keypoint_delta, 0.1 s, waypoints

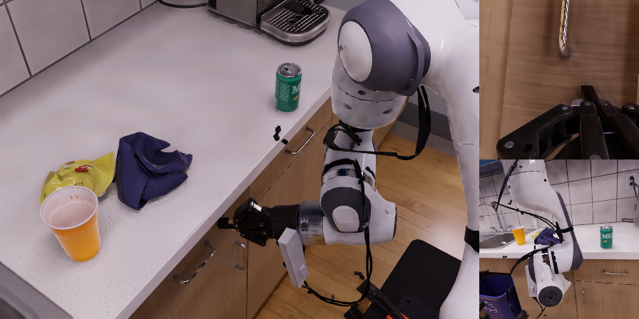R -33 856 667, -94 28 21, -27 -96 6, 0. Camera 949, 0 71 71, 100 0 0

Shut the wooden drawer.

R498506501500498502502507501
